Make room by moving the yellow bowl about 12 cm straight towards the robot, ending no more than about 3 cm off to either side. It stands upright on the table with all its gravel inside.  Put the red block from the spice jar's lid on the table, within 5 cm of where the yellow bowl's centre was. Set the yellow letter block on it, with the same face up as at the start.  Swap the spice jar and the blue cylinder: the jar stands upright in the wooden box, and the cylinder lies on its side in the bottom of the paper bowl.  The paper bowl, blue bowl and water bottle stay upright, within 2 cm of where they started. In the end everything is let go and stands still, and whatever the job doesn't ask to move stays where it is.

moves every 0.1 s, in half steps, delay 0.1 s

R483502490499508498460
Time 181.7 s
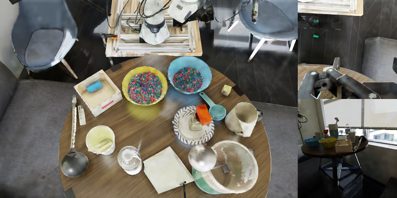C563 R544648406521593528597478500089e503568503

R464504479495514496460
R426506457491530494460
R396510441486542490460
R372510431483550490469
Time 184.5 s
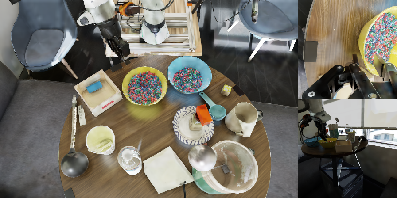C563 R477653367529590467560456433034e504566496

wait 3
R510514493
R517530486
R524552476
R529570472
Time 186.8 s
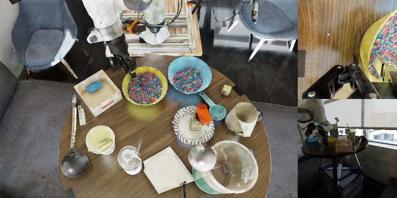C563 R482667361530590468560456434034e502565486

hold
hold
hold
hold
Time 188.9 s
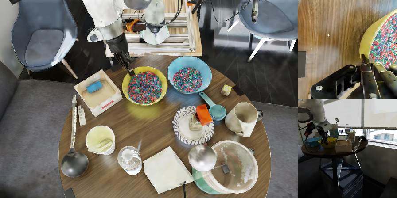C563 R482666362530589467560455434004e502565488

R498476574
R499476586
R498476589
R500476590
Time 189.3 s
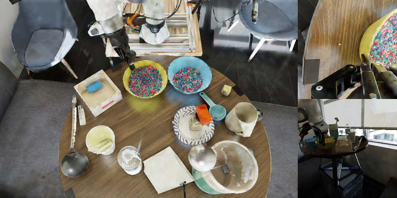C563 R482666370531590468560456434004e504566496

R498476589
R497476587
R495480581
R496482576
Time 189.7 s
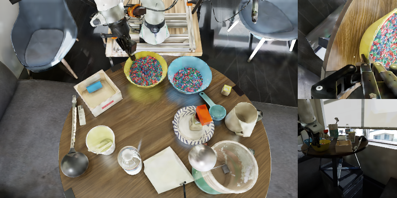C563 R483666382531590468560456434004e508571508

R496490557
R494498541
R494502526
R491506518
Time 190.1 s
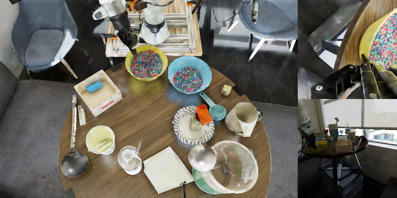C563 R483666389531589467560454434004e512575516

R489506512
R488506511
R488506511
R488506511
R488506511
R488506511
R488506511
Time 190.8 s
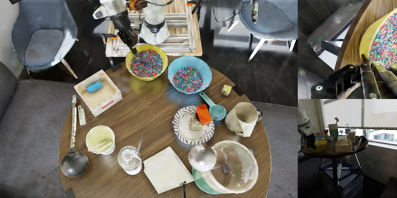C563 R484666390531589466559454434004e512576517

R490504510
R493504507
R496504505
R499504503
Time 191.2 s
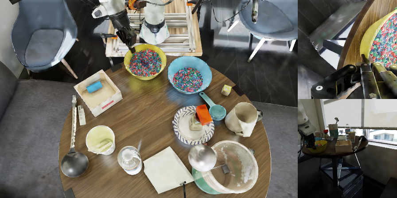C563 R482667391530589466560455434004e513576517

R501504502
R501504502
R501504502503500501540
R501504502503500501540
R501502502502500499540
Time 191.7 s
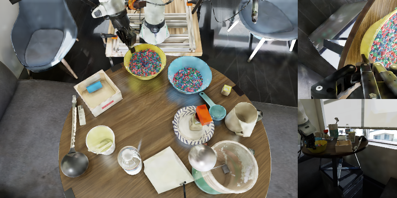C563 R482667391530589466560455434007e513576517

R504500499502500499540
R498476504500500500532
R490452507499500498522
R517428469501486504513
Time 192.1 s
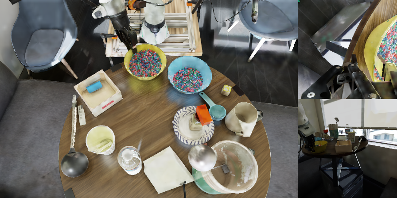C563 R482668393530590468560456433042e513576517

R546412429501472512500
R579414389503460518500
R602428363506452520500
R609444349509450520500
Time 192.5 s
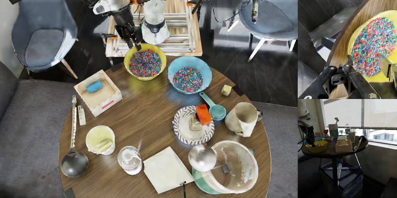C563 R487658386528592472572461443050e512574515

R611454340509452520500
R610456336509452520500
R610456333506450520500
R613454334505450521500
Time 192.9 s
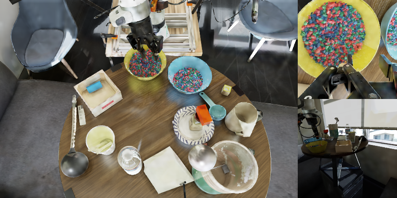C563 R503651367522596481588472462050e507567498

R613454334502448520500
R616454334499448520500
R620452333498448518500
R623452334495448518500
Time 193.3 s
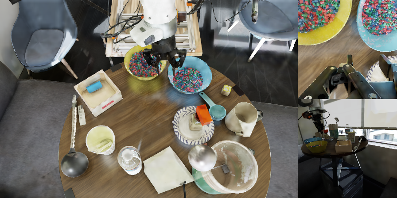C563 R517646347513598486598485486050e506564476

R626450334495448518500
R620454346494452516500
R613458358494456512500
R592466387494466509500
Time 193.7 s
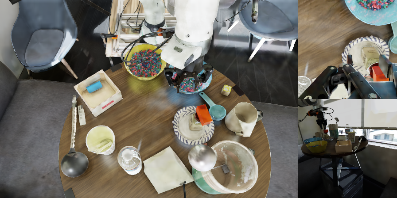C563 R532640327506599486599496511050e508566456

R576470410495474506500
R560474436497482502500
R551476455497488499500
R544478469496492498500
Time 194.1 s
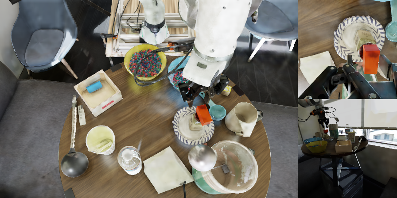C563 R538638315503599485597501523050e509570444

R540482480496494498500
R540484487498494497500
R539484490
R539486490
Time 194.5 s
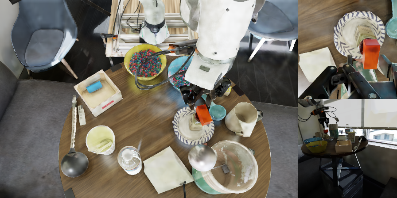C563 R539638313503599484597501524050e510571442

R539486490
R534490493
R524494496
R510498498
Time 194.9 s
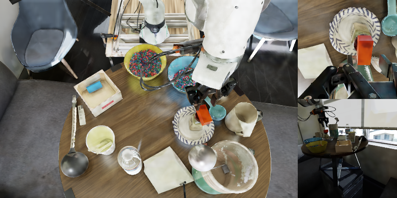C563 R543636313504599483596501527050e510571441

hold
hold
hold
hold
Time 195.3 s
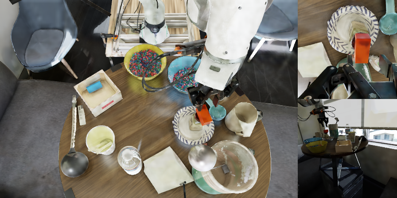C563 R544636312504599483596500527050e511572440

hold
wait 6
R502518499
R502536496
R504560492
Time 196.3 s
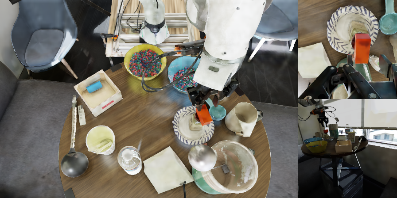C563 R543636312505599484596500527050e510572440

R505578487
R505574482
R503562483
R503542486
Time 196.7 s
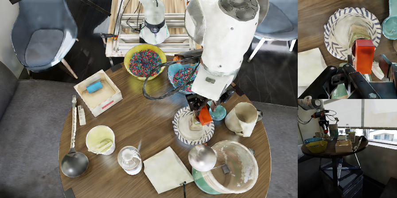C563 R544646312505599486596499527050e511573438

R502528489
R502516492
R502510492
R500506493
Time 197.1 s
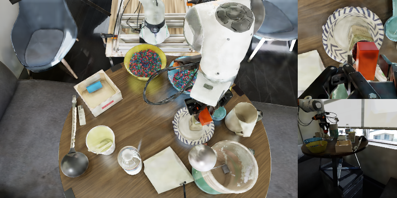C563 R544650311505599486596499526050e511574437

R500506493
R501506494
R501506494
R499506496
R499504498
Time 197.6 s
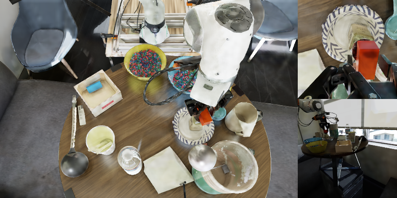C563 R544650310506599484596499526050e511574437

hold
hold
R498498501
R499496503
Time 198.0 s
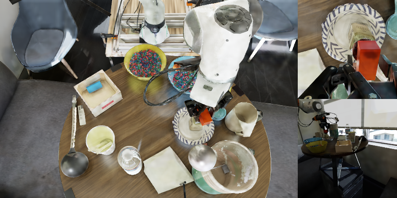C563 R544651310505599484596499526050e511574437

R499496503
R499496503
R498498504
R498498504
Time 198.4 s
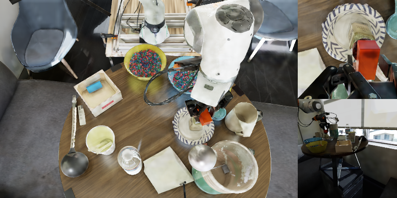C563 R545651310505598483596500526050e511574437

hold
hold
hold
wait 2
R500500500500500500460
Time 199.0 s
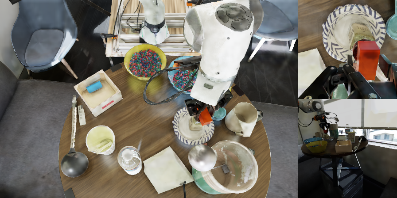C563 R544650310505598483596500526050e511573437

R500500500500500500460
R500500500500500500460
R500500500500500500463
R500500500500500500471
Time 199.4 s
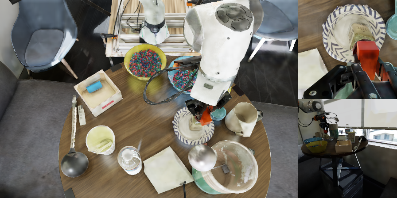C563 R544650310505598483596500526029e511573437

R500500500500500500471
R500500500500500500471
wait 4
R497480502
R493460505
R456458528500512500490
R419462552503520501490
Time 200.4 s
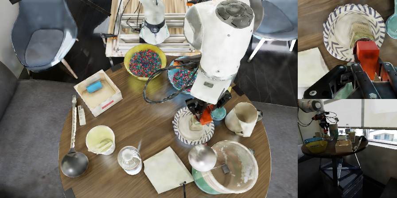C563 R544648310505598482597500526029e510572439

R386490577503528501490
R368518594504532499490
R368538604503534498490
R372546603499536496490
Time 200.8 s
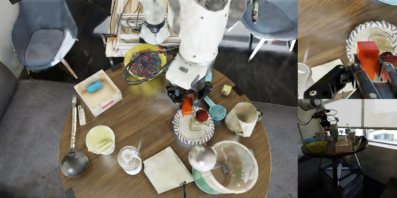C563 R529646317501599483599502514029e508569447

R380556601497536495490
R383560598497534495490
R396578589497530495490
R407594580497528495490
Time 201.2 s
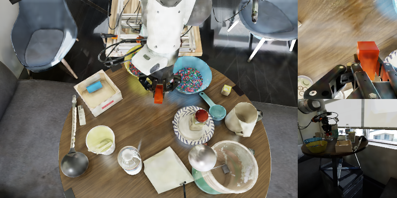C563 R506655333497599484600502494029e505565460

R437602556498520497490
R464602535498514497490
R488580514496508498490
R499560498
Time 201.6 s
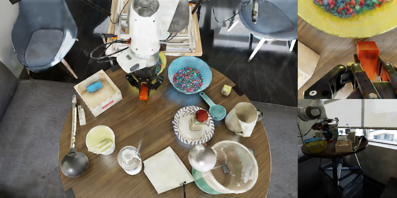C563 R495671342497599484599501484029e504564465

R500538490
R500526486
R500514483
R499508481
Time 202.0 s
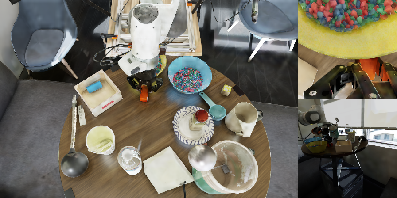C563 R495677344497599483599500483029e504565464

R499504481
R499502481
R497502482
R497502482
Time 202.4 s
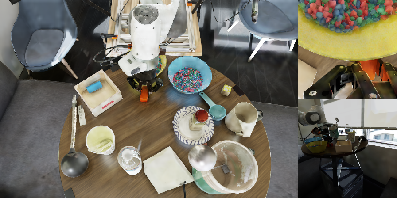C563 R495678344497599483598500483029e504565463

R499502484
R500502486
R499502488
R500502490
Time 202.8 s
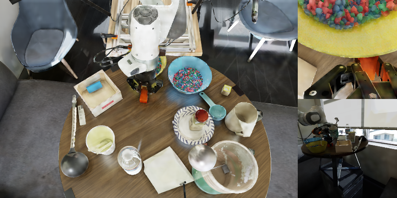C563 R495678343497598482598500482029e503565463

R501502494
hold
hold
R502502503
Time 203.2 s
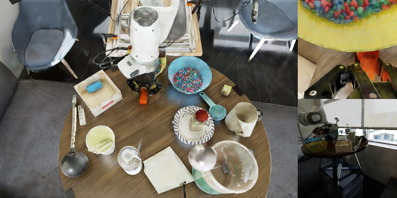C563 R495678341497598482598500482029e503565461

R501502504
R501502504
R501502504
R501502504
R501502504
R501502504
R501502504
R501502504
R501502504
R501502504
R501502504
R501502504502500499519
R501502504502500499519
R501500504503500501519
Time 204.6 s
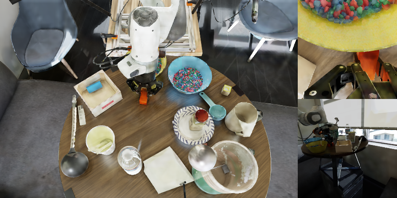C563 R495678341497598483598500482032e503565461

R501496502500498500512
R501468497
R501446497
R508402497
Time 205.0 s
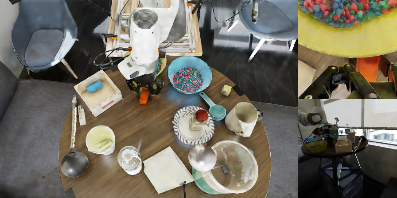C563 R495679342497599484598500482048e503565461

R514364500498500501500
R556364503500502500500
R593378508502506499500
R633422512506510498500
